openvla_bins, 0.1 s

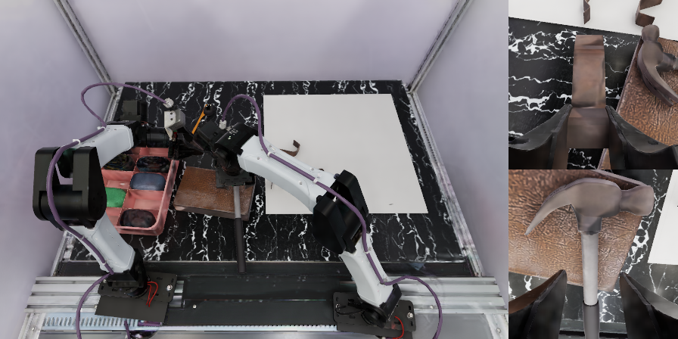R -50 40 835, -1 18 98, 100 -8 2, 47. L -162 -68 883, 95 0 32, 17 85 -50, 30. Camera 852, -1 -51 -86

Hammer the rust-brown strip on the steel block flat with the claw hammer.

127 129 132 128 128 128 142 128 128 128 128 128 128 0
